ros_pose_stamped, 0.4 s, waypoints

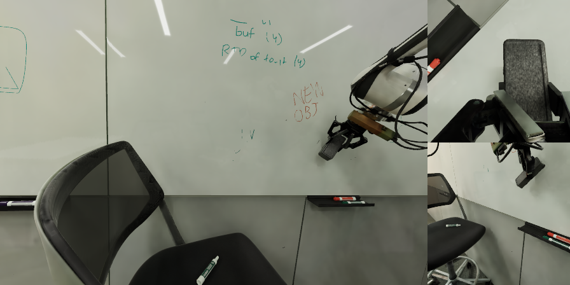R 626 -199 294, 60 4 -80, 62 61 49, 50. Camera 109 550 369, 93 -34 -13, -33 -94 7
pose: {position: {x: 0.6259, y: -0.1994, z: 0.2943}, orientation: {x: 0.411, y: 0.855, z: 0.156, w: 0.277}}
gripper: {position: 0.0498}

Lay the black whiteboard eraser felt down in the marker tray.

pose: {position: {x: 0.6275, y: -0.2082, z: 0.1927}, orientation: {x: 0.568, y: 0.769, z: 0.270, w: 0.110}}
gripper: {position: 0.0091}
